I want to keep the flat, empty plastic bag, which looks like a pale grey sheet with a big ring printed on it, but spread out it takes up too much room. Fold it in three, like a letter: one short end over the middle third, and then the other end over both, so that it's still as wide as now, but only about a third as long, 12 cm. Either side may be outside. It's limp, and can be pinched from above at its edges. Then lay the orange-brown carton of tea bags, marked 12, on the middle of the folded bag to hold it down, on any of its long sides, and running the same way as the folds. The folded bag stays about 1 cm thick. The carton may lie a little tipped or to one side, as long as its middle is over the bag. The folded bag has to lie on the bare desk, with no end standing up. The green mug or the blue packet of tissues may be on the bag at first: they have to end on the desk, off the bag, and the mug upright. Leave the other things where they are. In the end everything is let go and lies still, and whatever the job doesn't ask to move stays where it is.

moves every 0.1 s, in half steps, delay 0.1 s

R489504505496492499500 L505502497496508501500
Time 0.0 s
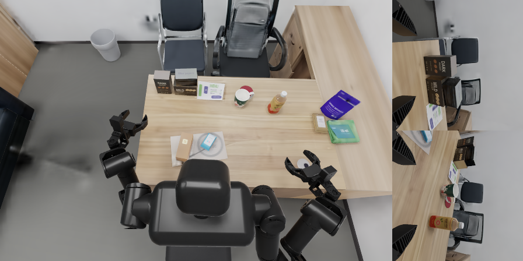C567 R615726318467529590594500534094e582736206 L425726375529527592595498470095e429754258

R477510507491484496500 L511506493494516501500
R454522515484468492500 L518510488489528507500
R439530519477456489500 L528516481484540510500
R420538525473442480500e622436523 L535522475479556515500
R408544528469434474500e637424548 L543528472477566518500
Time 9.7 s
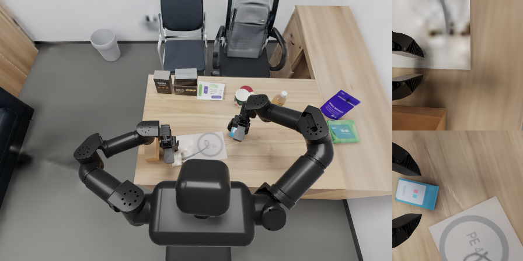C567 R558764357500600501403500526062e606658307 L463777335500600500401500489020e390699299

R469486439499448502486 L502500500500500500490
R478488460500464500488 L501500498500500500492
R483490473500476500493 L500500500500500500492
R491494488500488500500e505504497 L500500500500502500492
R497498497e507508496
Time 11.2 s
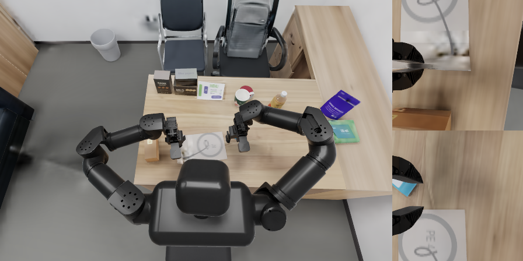C567 R552762345500600500401500489041e606656306 L475758336500600500401500489009e396695307

L608474514
L608504512e592488559
L605524510e594488552
L589550510
L580568510
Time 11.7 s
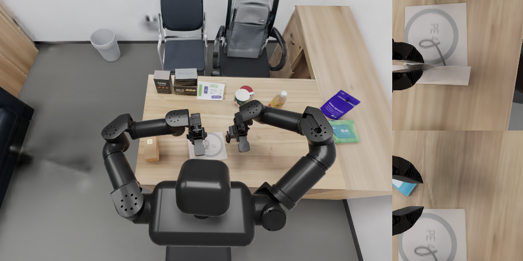C567 R552762345500600500401500489041e606656306 L503757339501600501401501490009e417694321

L552572504
L529566499
L513554501e521510503
L508546498e515506503
L500524500499498502520
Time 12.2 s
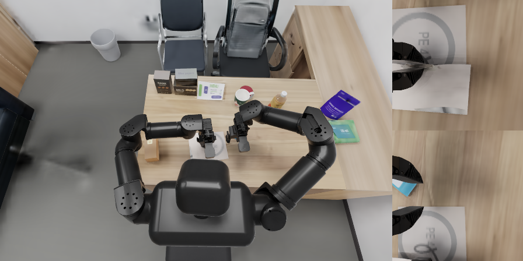C567 R552762345500600500401500489041e606656306 L514772341501600500401501490009e429699324

L500508498500498502520
L500500498500500500516
L500500498500502500507
hold
hold
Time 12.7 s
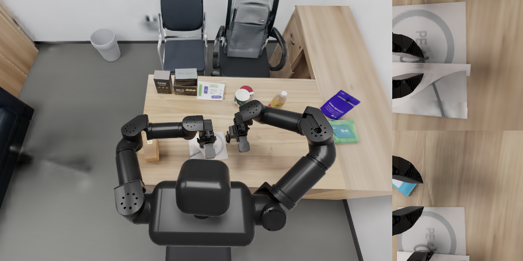C567 R552762345500600500401500489041e606656306 L514774341500600501401500490027e430700324

hold
hold
hold
hold
hold
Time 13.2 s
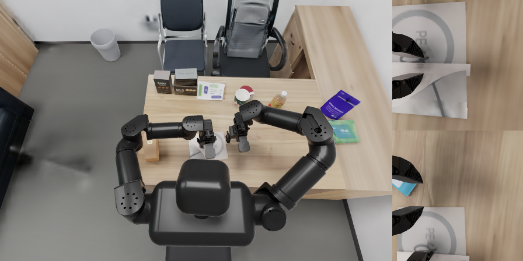C567 R552762345500600500401500489041e606656307 L514774341500600501401500490028e430699324

hold
R481518498 L493476497
R464536496 L485450497
R455554492 L459422501
R455564492 L434410499
R474554494 L407422499
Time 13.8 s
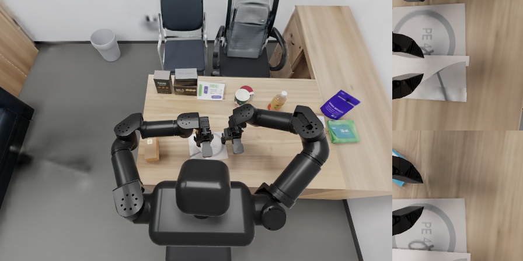C567 R546770345500600500401500490041e602659311 L507764340499600500401499489028e423695323

R491540498 L392438496501498498500
R499520502500502502460 L378458496500498500515e395460445
R500508500500502500460 L376470496502500500515e401464435
R502502501500500500470 L374484497502498500536
R502502500500500500490 L373492495500498500529
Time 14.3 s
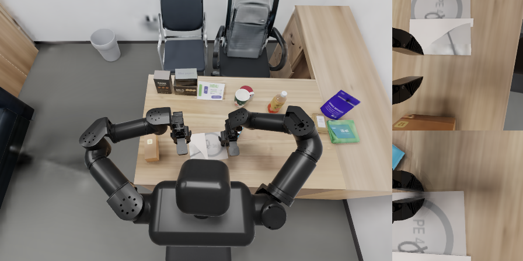C567 R543777344500600500401500490010e600664314 L478752339500600500401500489042e398686310

R502502500500500500493 L373500493500498500540
R502502500500500500493 L373504495500498500535
R500500500500500500493 L378514496500498502525
R500500500 L382522497500498502512
L411522496
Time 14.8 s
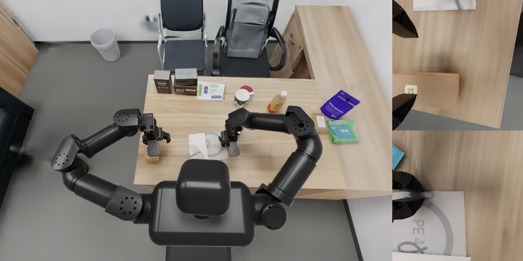C567 R543777344500600500401500490009e600664314 L446753337500600500401500489092e381684290

L438520498
L471512499
L487504499
L498500500
hold
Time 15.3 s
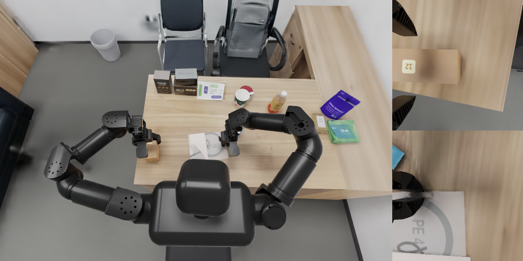C567 R543777344500600500401500490009e600663314 L435756337500600500401500488094e377684283

hold
R496476499 L500518502
R491450498 L500534502500502500500
R469422501 L502544500500504500500
R451408501 L502546500500506500500
R428416498 L501538498
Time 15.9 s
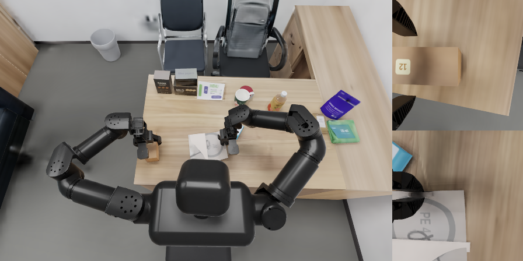C567 R540766343500600499400500491009e598658313 L435762337500600501401500490094e378685284

R413430496 L501528498
R398456493 L501514498498500500460
R391474493 L502506500498500500460
R393502490 L502502500500500500460
R393522490e424534536 L502502500500500500474
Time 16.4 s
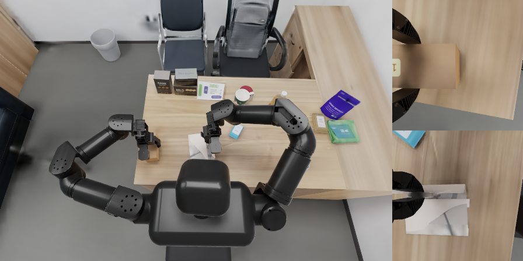C567 R516754341500600500400500490009e584652317 L435767337500600500400500491068e378687285

R406550491e431558537 L501504498500500500486
R415568489 L501504498500500500487
R445570492 L501480498500500500487
R466560496 L501456498500500500487
R486550501e494560512 L501444504
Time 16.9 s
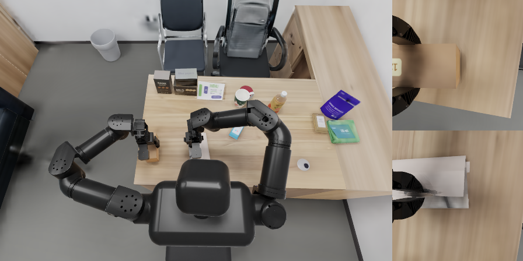C567 R496767339499600500401499489009e568663324 L435764336500600499400500491062e378686285

R492544500e504564509 L501444506
R493524497498502500521 L501466504
R496506499498502500521 L501488504
R496500501500500500517 L500498500
R498500500500500500507e506512501
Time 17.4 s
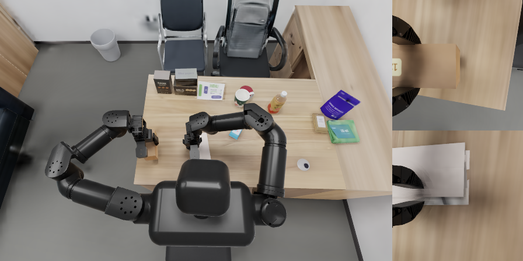C567 R494774339500600500401500490024e568672326 L435756337500600500400500491062e378684284

Re508512500
hold
hold
hold
hold
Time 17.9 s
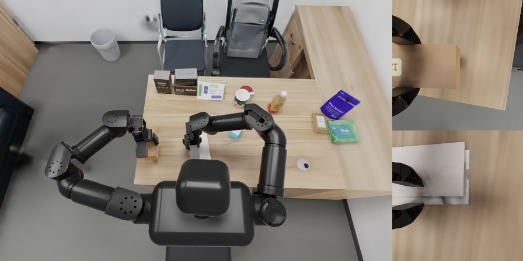C567 R494775339500600500401500490028e568674326 L435756337500600500400500491062e378684284

hold
hold
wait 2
R506476501 L523500501
R513454501 L544498502
R538430505502500501507 L581498502
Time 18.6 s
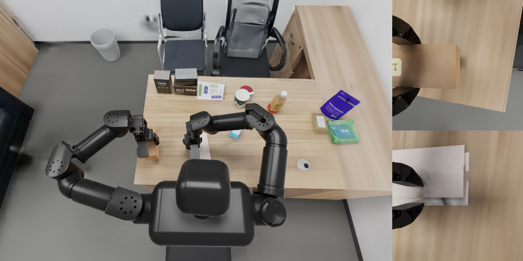C567 R495772339500600499400500490028e571672325 L438756337500600500400500490062e379684286

R563420508500498502507e577464480 L606500504
R591432512500498500520e594472472 L626500501500500498490
R603452511500500502517 L632498502
R612462513502500500526 L634498503
R616464512500500500518 L634498503
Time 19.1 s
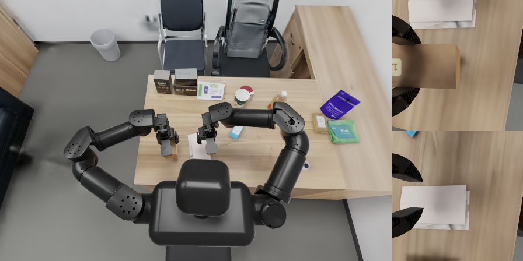C567 R516756342499600500401499489049e590665318 L466755339500600501401500489062e391686303

R616462512500500500526 L632500504
R616462514500500500519 L633498506498498500490
R606466512500500500525 L616506506
R600468514502502500517 L602512507
R572476510502500500515 L559536505
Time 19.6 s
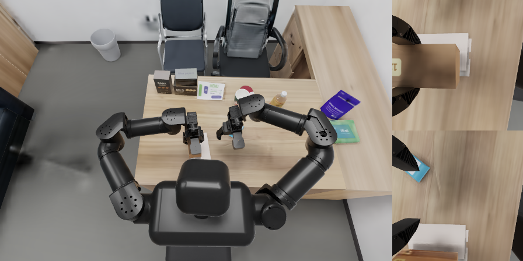C567 R545747344499600499401499488083e609662306 L498755340500600500401500489062e413689320

R547484509500500500508 L525554502
R522494505 L504552499
R509498502 L503536497
L502518500500500500533
L502508500500500500533
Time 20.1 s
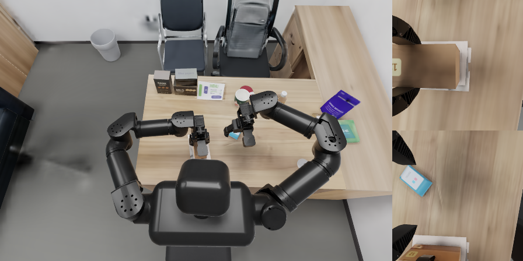C567 R553744346499600500401499488094e614662302 L504764340500600500401500489064e420693323

L500506500500500500527e503490503
L500504500500500500512e503488503
hold
hold
hold
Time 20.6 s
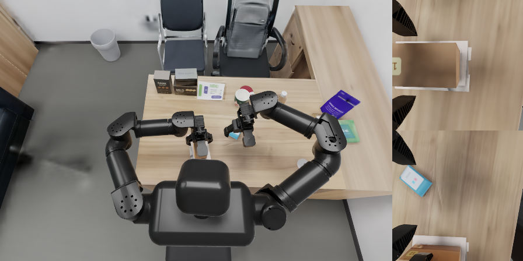C567 R553744346499600500401499488094e614661302 L504765340500600500401500489094e420691323

hold
L500478500
L500454500
L490420500
L478400501
L447418500
L417444495
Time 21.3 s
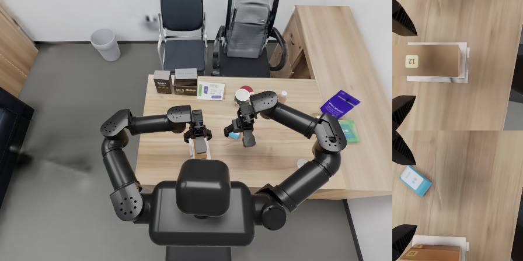C567 R553744346499600500401499488094e614661301 L500749340500600499401500489094e416685322

L424468491e432464463
L449478493e454466472
L472490496
L489496498
hold
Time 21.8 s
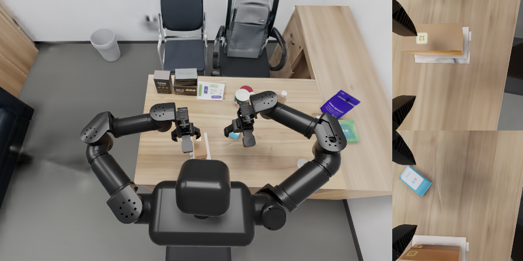C567 R553744346499600500401499488094e614661301 L487742339500600500401500489094e404679316

hold
hold
hold
hold
hold
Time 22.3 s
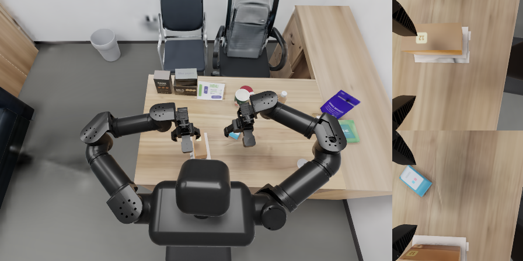C567 R553744346499600500401499488094e614661301 L487742338500600500401500489094e404679316

hold
hold
hold
hold
hold
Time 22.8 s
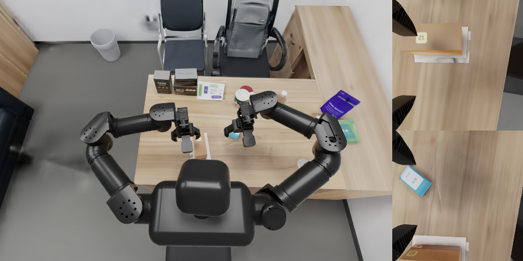C567 R553744346499600500401499488094e614661301 L487742338500600500401500489094e404679316

hold
hold
hold
hold
hold
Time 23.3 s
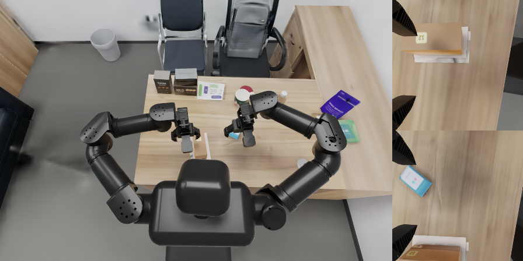C567 R553744346499600500401499488094e614661301 L487742338500600500401500489094e404679316

done
